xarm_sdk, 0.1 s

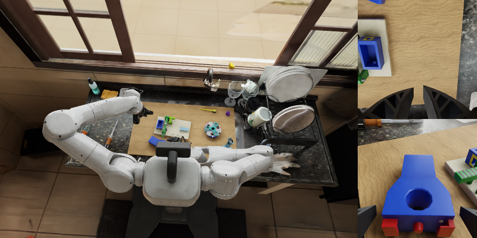R 246 70 36, 38 78 -50, 90 -44 -1, 87. L 395 207 160, 28 -5 -96, 11 99 -2, 20. Camera -178 -25 1209, 47 2 -88, 6 -100 1
right.set_servo_cartesian([245.5, 69.6, 35.7, -179.4, -59.9, 63.3])
right.set_gripper_position(828)
left.set_servo_cartesian([394.9, 206.6, 160.4, -179.0, 16.4, 174.0])
left.set_gripper_position(193)

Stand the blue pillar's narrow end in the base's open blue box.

right.set_servo_cartesian([247.8, 74.0, 34.1, -179.7, -60.0, 63.5])
right.set_gripper_position(832)
left.set_servo_cartesian([394.9, 206.7, 160.4, -179.0, 16.4, 174.0])
left.set_gripper_position(186)
